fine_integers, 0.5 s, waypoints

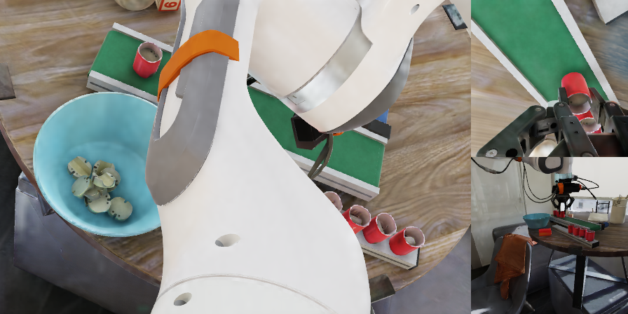R 690 -248 81, 20 15 -97, -54 84 2, 29. Camera 298 0 711, 40 -34 -85, -14 -94 31
69043,-24838,8054,-8202,27860,1246,2880

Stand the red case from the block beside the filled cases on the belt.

69693,-25135,7652,-8483,27632,1072,0
